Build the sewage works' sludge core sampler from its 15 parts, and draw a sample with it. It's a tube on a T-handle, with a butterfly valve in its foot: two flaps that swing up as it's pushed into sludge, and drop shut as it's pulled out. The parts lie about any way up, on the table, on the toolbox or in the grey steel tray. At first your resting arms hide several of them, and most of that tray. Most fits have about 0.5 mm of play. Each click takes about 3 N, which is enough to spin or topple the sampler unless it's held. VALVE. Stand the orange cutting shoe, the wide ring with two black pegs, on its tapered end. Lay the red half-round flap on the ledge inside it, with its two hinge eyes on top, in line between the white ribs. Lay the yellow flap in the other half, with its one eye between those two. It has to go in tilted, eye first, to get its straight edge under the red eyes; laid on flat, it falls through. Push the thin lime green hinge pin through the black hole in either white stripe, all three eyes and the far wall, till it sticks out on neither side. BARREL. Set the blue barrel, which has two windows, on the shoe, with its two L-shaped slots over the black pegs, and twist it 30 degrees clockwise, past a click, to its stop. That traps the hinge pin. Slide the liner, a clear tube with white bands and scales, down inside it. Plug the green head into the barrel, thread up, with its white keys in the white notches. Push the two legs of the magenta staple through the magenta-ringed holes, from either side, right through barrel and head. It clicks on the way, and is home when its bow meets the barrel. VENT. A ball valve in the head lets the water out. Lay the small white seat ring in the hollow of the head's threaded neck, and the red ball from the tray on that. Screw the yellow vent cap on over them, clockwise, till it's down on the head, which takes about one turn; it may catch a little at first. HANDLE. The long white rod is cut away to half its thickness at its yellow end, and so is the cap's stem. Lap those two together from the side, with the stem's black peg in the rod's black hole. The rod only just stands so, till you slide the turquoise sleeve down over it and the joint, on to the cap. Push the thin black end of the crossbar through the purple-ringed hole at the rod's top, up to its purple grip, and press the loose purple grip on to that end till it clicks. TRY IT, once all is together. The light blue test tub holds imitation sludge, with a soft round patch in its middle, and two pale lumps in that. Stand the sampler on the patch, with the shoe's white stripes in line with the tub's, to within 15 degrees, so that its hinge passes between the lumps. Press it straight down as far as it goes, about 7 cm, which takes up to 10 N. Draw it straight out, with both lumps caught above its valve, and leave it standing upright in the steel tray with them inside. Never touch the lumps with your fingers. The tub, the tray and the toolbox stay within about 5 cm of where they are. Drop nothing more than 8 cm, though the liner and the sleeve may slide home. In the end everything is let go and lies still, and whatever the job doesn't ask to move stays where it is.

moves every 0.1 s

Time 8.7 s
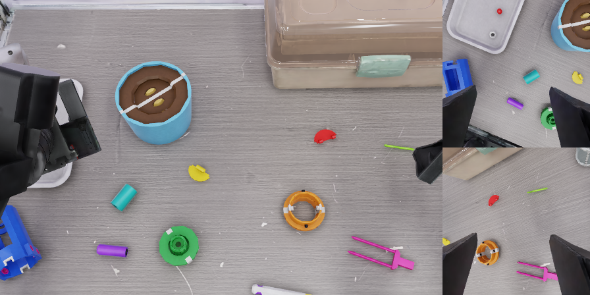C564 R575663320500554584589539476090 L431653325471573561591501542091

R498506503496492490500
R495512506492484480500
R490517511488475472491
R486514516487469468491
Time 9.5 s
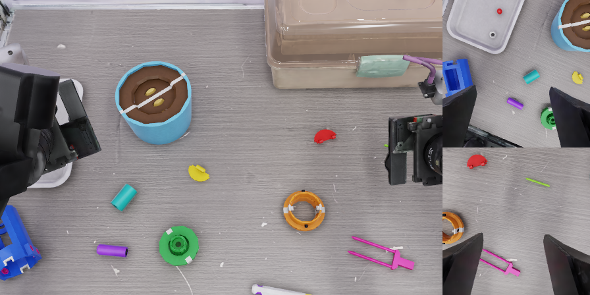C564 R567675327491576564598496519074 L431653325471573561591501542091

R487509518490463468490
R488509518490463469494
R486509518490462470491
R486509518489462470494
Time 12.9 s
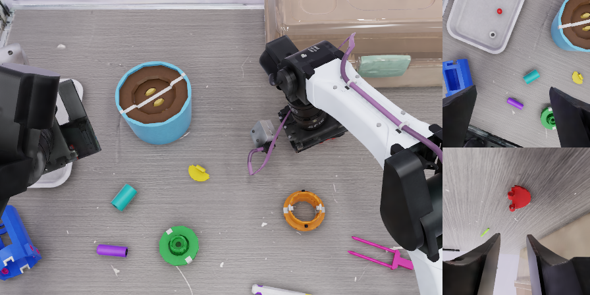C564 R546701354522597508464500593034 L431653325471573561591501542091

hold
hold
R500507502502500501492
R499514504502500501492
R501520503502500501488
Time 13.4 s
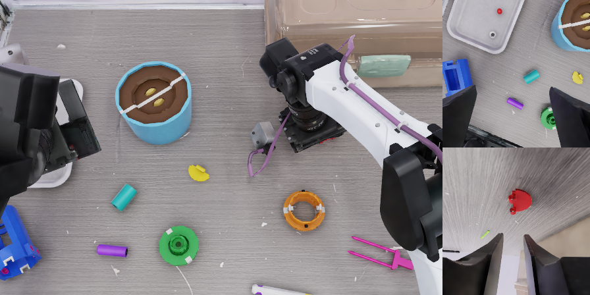C564 R546703354522597508464500593026 L431653325471573561591501542091

R502522502501500501493
R503521501500500500494
R504519501
R504515502
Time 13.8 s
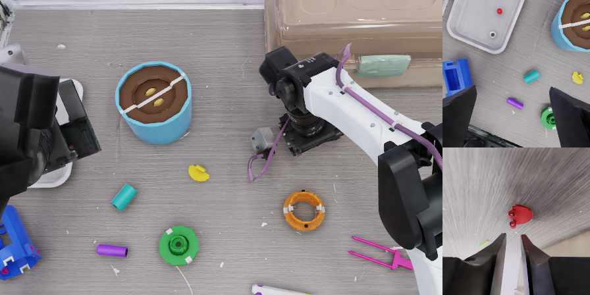C564 R546708354522597508464500593020 L431653325471573561591501542091

R505513501
R505512501
R506512500499501500500
R505510500
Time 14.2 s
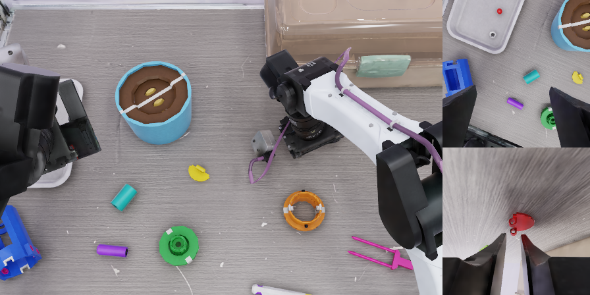C564 R547710354522597508464500593020 L431653325471573561591501542091

R505508500
R504506500
R503504500
R503504500
R503504500
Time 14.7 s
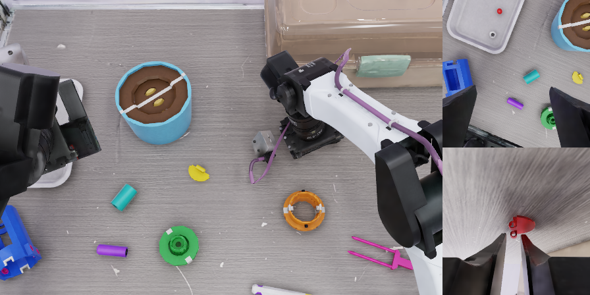C564 R547711354523597508464501593020 L431653325471573561591501542091

R503504500
R502503499
R501502499
hold
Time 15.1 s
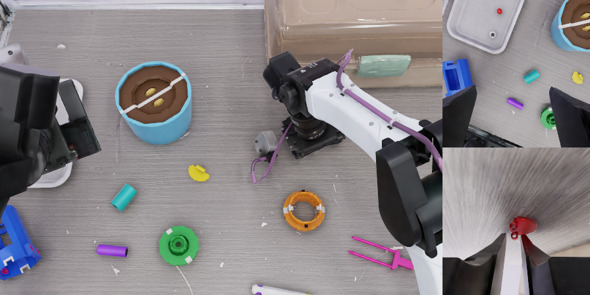C564 R548712354523597508465501594020 L431653325471573561591501542091

hold
hold
R499500499500500500485
R500500499500500500485
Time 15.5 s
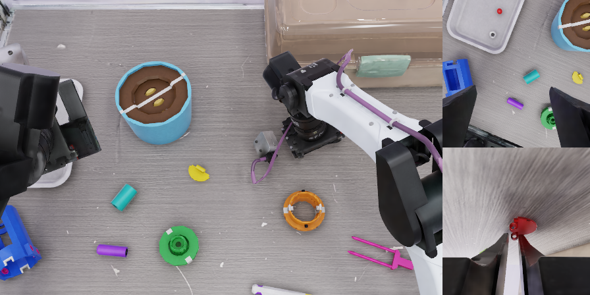C564 R548712354523597508465501594011 L431653325471573561591501542091

R500500500500500500491
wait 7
R501488493499502499500
R503477487497505499500
R496466471498512500500
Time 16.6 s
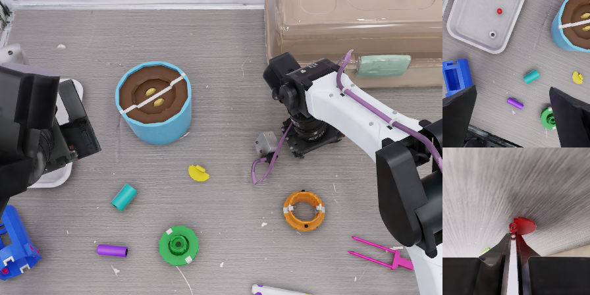C564 R549712352524597505466503594008 L431653325471573561591501542091

R489456456500518501500
R479450443503522502500
R472447433504523503500
R472451426503523503500
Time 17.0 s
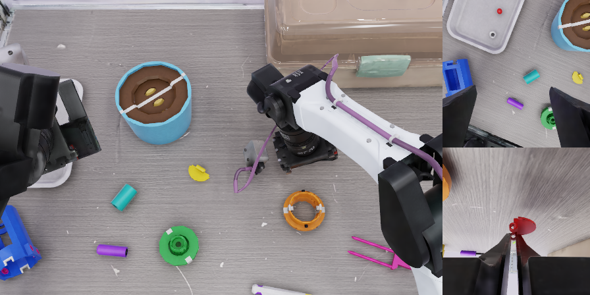C564 R542703338525597502481503598008 L431653325471573561591501542091

R475457426503523502500
R477471434503520502500
R477481442503516502500
R486497462502510502500
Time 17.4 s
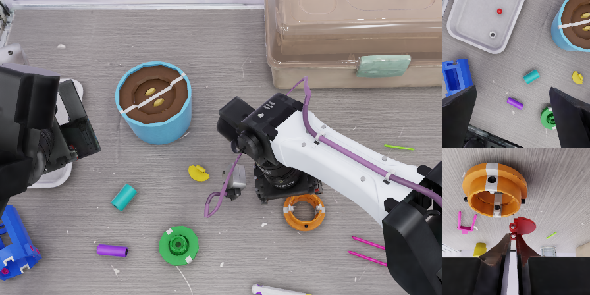C564 R533697319525597500493502600008 L431653325471573561591501542091

R495509478501505501500
R501506492502504501500
R499499500503503503500
R496492503504503504500
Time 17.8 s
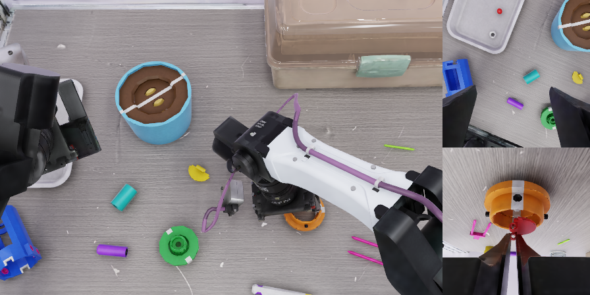C564 R533701315526597497495504600008 L431653325471573561591501542091

R496491503504503503500
R498490502503502503500
R498490501503502502500
R498491501503502502500
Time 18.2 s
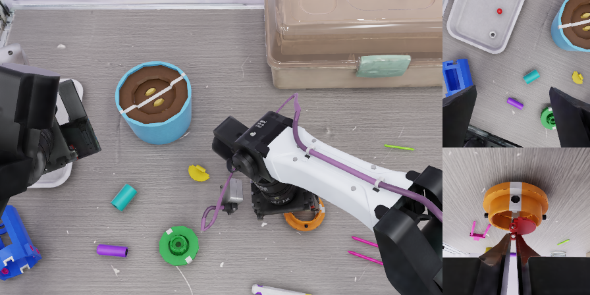C564 R533701315525597498496503600008 L431653325471574561591501542091

R498491501503502502500
R498492501502501502500
R499494501
R499498501
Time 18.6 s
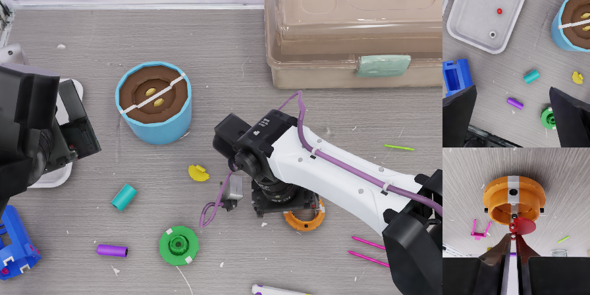C564 R533699315524597500498501600008 L431653325471574561591501542091

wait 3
R500502501
R500505502500499500500
R501507502
R502510502500498500500
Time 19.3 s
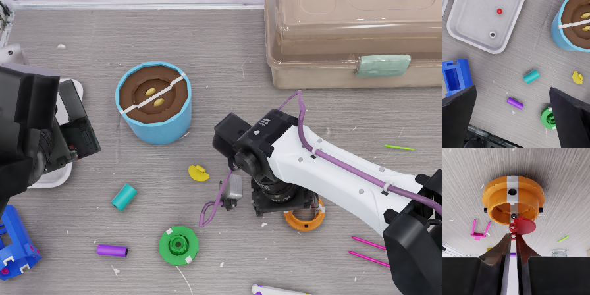C564 R532699315523597500498500600008 L431653325471574561591501542091

R504511501
R506513500499498499500
R506512499499498498500
R505509499
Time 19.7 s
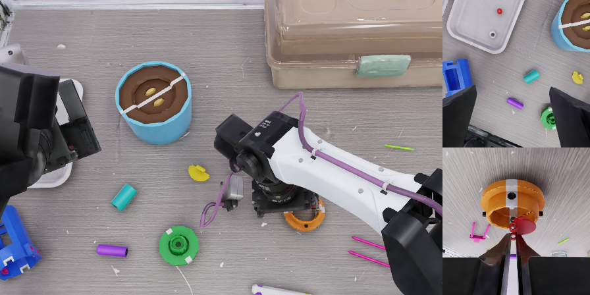C564 R533701315523597501498500600008 L431653325471574561591501542091

R504508500
R504507499
R504507499
R504507499
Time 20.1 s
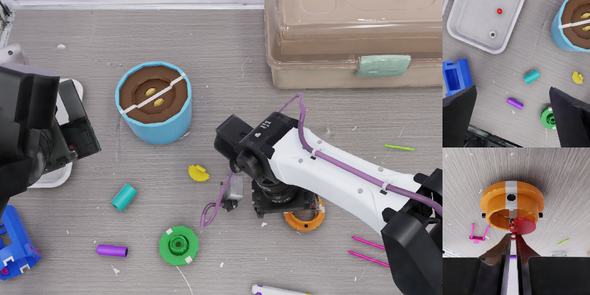C564 R533701315523597501497500600008 L431653325471574561591501542091

R504506500
R503504501
R502502501
R502501501
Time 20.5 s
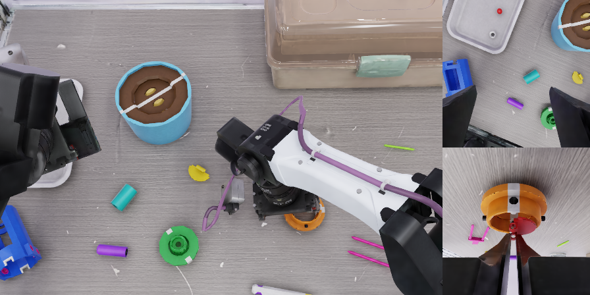C564 R533702315523597500496501600008 L431653325471574561591501542091

hold
hold
hold
hold
R501501500
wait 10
R499503500
R499505500
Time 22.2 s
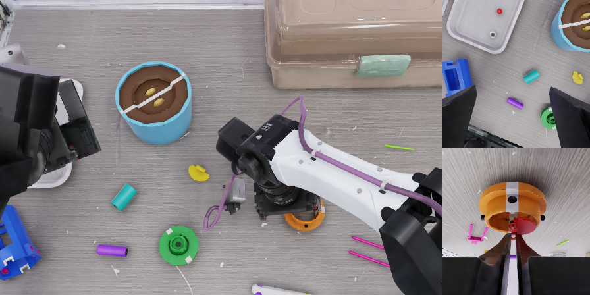C564 R534703315524597501496500600008 L431653325471574561591501542091

R499506500
R499507500
R499507500
R499508500
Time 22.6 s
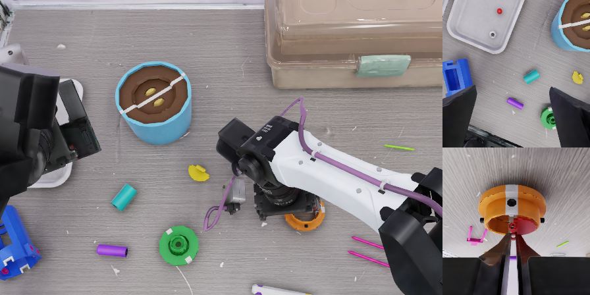C564 R534703315523597501496500600008 L431653325471574561591501542091

R499509500
R499509500
R499509500
R499508500
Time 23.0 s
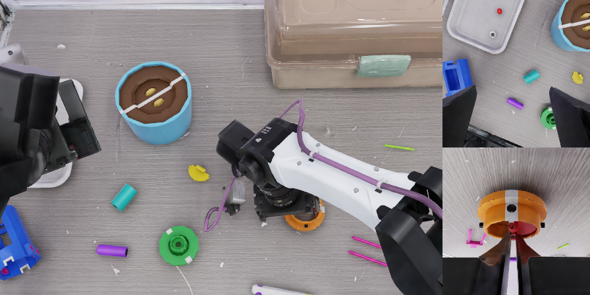C564 R534705315524597501496500600008 L431653325471574561591501542091

R499508500
R499508500
R500510499
R500511499
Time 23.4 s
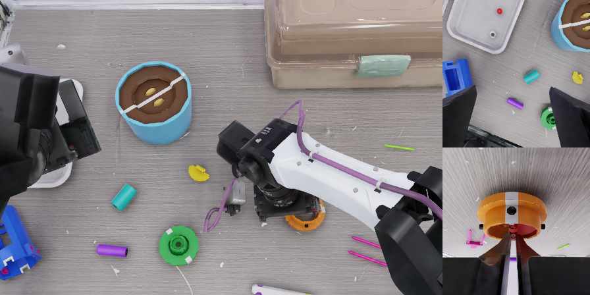C564 R534705315524597501496500600008 L431653325471574561591501542091

R500510498
R499508499
R498508499
R498508499
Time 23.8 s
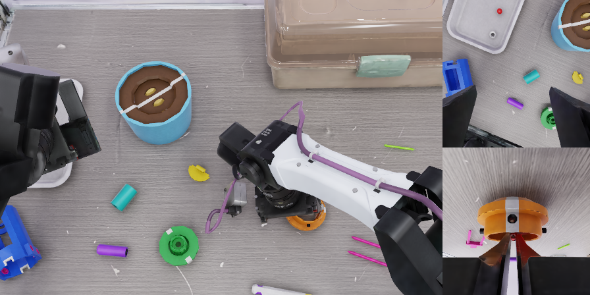C564 R534706315525597501496500600008 L431653325471574561591501542091

R498508499
R498508499
R497507499
R498506499
R498506499
R498506499
R498506499
R498506499
R498505499
R498506499
R498506499
R498506499
R498506499
R497506500498497502500
R497505500497494505500
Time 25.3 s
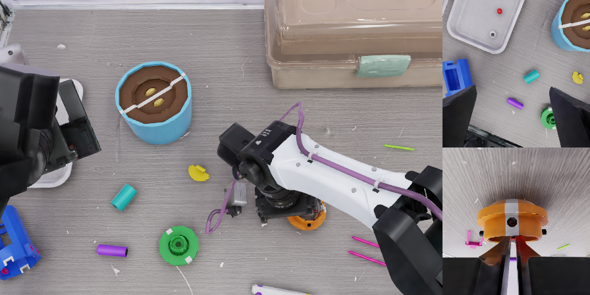C564 R535706315525597501495500600008 L431653325471574561591501542091

R498505500496494505500
R499504499496496506500
R498504497497501505500
R499504497498506505500
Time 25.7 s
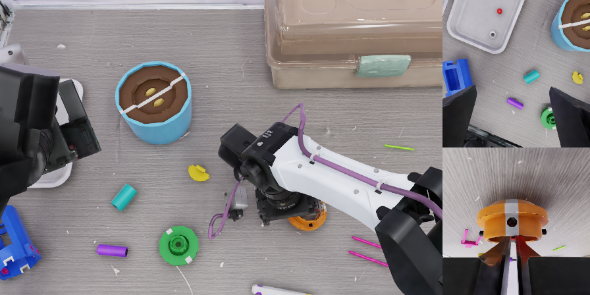C564 R535706315524597501490501600008 L431653325471574561591501542091

R498504497498507505500
R498504498498507505500
R497504499498503505500
R497504500498499505500
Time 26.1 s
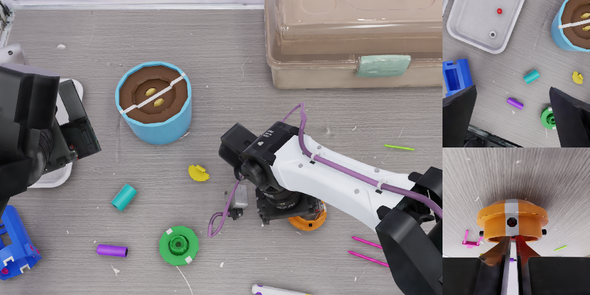C564 R535706315524597501492501600008 L431653325471574561591501542091

R497504499497499504500
R498504498497500504500
R498504498498503504500
R498504497498506505500
R497505498498504505500
R497506499498502505500
R497506499498502505500
R497506498498502505500
R497506498498502504500
R497506498498502504500
R497506498497502504500
R497506498497502504500
R497506498498502504500
R497506499498502504500
R497506499498502504500
R497506498497502504500
R497506498497502504500
R497506499498502504500
R497506499498502504500
R499500497497502504500
R501494496496502503500
R501488496496502503500
R502483496496502503500
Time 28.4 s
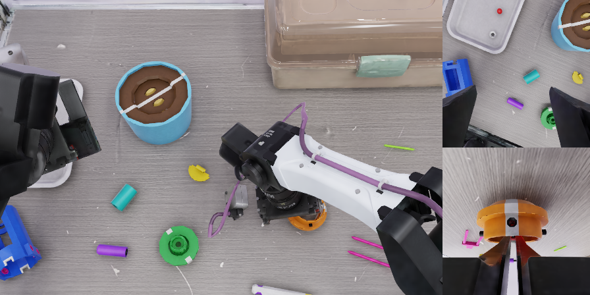C564 R535706315523597501492501600008 L431653325471574561591501542091

R499479499497502504500
R498474501499501504500
R497475501500501504500
R497476501501500503500
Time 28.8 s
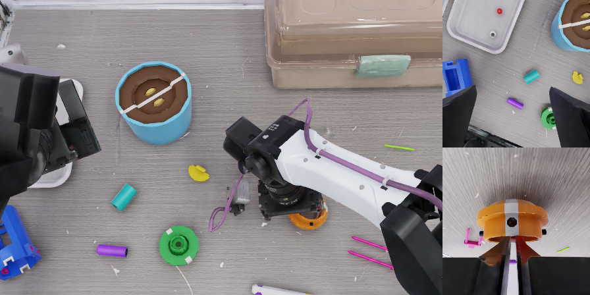C564 R535705316522598498494503600008 L431653325471574561591501542091

R498477501
R498477501
R498477501
R498477501
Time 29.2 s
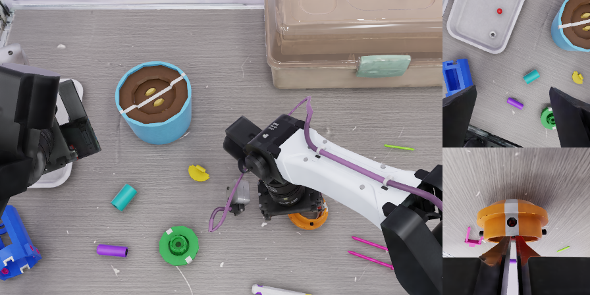C564 R535704316522598498494503600008 L431653325471574561591501542091

R498479501
R499483500
R500489500
R500496500
